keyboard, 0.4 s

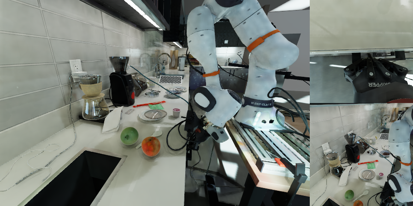R 170 448 539, -38 90 23, 30 -12 95, 0. Camera 340, 0 35 94, 100 0 0

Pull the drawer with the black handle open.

> d52 s14 k2 l6 x1
